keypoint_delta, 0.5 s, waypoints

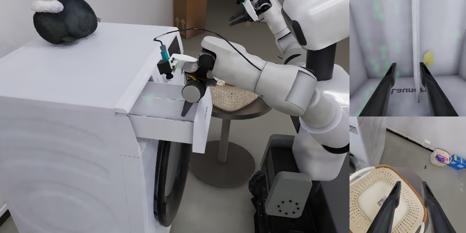R 229 343 1215, -79 55 26, 5 -38 92, 27. L 24 378 604, -30 95 7, 23 1 97, 32. Camera 1190, 0 56 83, 100 0 0

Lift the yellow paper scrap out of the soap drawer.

R500500500500501496500498504 L497506501504503492506502501
